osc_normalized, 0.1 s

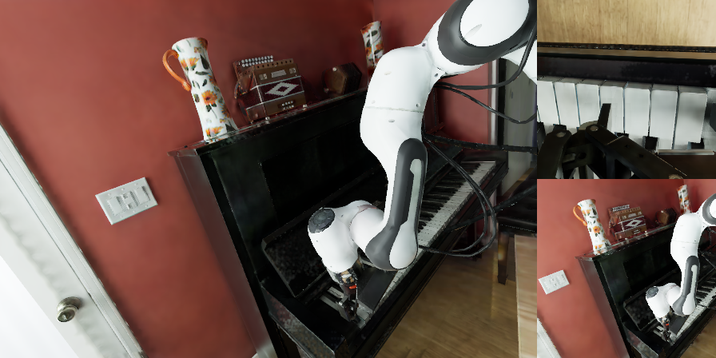R 432 195 3, -5 -24 -97, 16 96 -24, 89. Camera 159 628 601, 74 -61 -29, -67 -69 -28

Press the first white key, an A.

[0.000, 0.000, 0.013, 0.000, 0.000, 0.000, -1.00]
